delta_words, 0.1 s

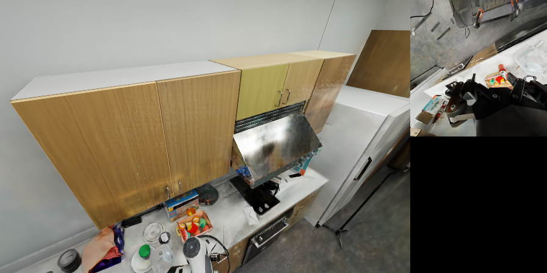R 10 1028 361, 17 96 22, -99 17 3, 88. Camera 1455, 0 56 83, 100 0 0

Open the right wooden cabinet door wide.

R left 36 up 43 away 56 tipaway 7 ccw 5 tipleft 4
